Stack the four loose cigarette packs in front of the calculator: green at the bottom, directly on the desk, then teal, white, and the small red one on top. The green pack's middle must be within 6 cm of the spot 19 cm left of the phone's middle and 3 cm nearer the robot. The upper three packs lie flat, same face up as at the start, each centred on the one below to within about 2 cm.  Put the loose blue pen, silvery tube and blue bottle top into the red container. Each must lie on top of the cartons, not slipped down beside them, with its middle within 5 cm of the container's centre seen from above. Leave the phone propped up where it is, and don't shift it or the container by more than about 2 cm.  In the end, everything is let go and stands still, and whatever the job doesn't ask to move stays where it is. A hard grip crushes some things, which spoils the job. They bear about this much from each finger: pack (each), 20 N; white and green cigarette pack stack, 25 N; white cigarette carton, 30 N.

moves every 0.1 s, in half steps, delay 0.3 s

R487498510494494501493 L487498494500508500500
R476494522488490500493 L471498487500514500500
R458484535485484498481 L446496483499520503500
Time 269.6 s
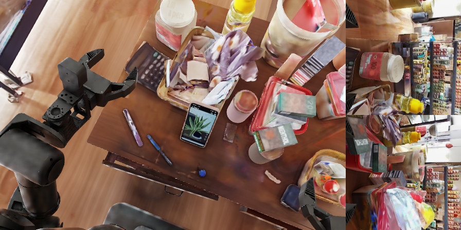C574 R586659266507526596600500492094e540683155 L468665340548531582586498450095e412691232

R443486541480480498484e621492577 L435496476499526503500e396472483
R458484532486484497488e593488561 L443496487502516503500e413472482
R461490524485486495482 L443506490500514504500
R444502527480486498486 L448502480498524501500
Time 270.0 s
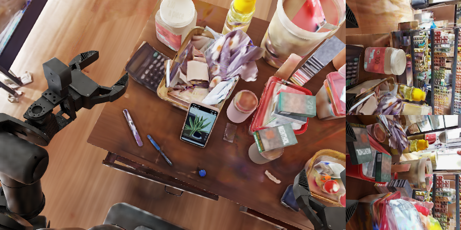C574 R577659273496539592600501504077e555682163 L460664335563530572576498435095e400688230

R444502524477486497489e634416522 L440502485498520504500
R431506521475484497484e637396514 L444502485499518503500
R419510516472484496487e638370501 L448500482499520503500
R417520513469486495491e629354505 L445502482499522503500
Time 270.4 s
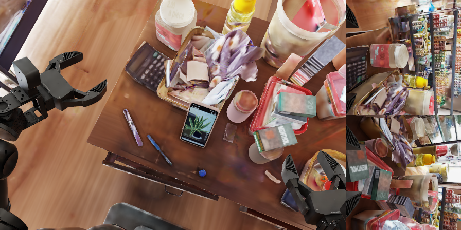C574 R568659278489547588599500512061e576671168 L451663331573531561564498423095e386681226

R448524506477492497500e579396504 L463500492499512503500
R457526502485494498490 L463504492499512503500
R442522504485494498491 L458498481498520501500
R430524504481490495493 L445502482499520503500
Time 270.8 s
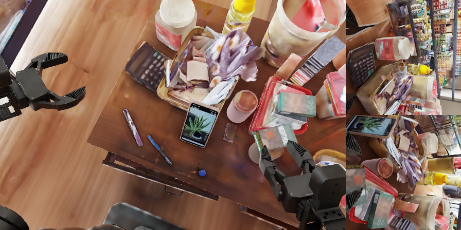C574 R555660280484559579598500520050e593653171 L443663328579532552555499416095e378676223

R457518502488494496500 L464500491501512502500
R459516506491494496493 L463502492498512501500
R442520509486494497493 L456498482498522501500
R430520512484492496495 L448498482499522503500
